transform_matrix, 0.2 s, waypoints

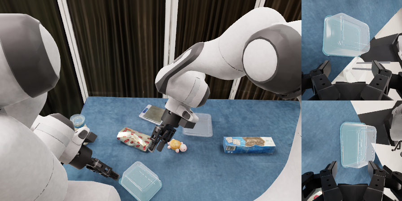R 349 59 110, -51 43 -74, -57 47 67, 55. L 228 215 102, -7 -71 -70, -49 -58 65, 73. Camera -201 48 824, 76 4 -65, 5 -100 -1
right matrix: -0.639 -0.574 -0.512 0.349 -0.769 0.473 0.430 0.059 -0.004 0.669 -0.743 0.110; gripper: 0.055
left matrix: 0.868 -0.492 -0.073 0.228 -0.391 -0.584 -0.711 0.215 0.307 0.646 -0.699 0.102; gripper: 0.073

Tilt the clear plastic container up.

right matrix: -0.645 -0.565 -0.514 0.350 -0.764 0.477 0.434 0.063 0.000 0.673 -0.740 0.106
left matrix: 0.866 -0.495 -0.068 0.228 -0.390 -0.586 -0.711 0.216 0.312 0.642 -0.700 0.100
